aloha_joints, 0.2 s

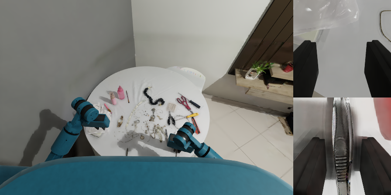R joints 110 -98 44 85 10 -105 -115, 324 -191 12, -1 0 -100, -28 -96 0, 21. L joints -99 -95 128 -114 3 118 -35, 419 281 117, 14 -1 -99, -4 -100 0, 30. Torso joints 353. Base. Head 0 50. Camera 60 1 833, 65 0 -76, 1 -100 1
[-1.734, -1.652, 2.234, -1.996, 0.044, 2.061, -0.602, 0.42, 1.924, -1.710, 0.761, 1.489, 0.174, -1.836, -2.006, 0.30, 0.353, 0.000, 0.000, 0.000, 0.000, 0.872]

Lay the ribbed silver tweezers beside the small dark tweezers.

[-1.734, -1.652, 2.234, -1.996, 0.044, 2.061, -0.602, 0.42, 1.924, -1.710, 0.759, 1.489, 0.174, -1.835, -2.006, 0.28, 0.353, 0.000, 0.000, -0.001, 0.000, 0.870]
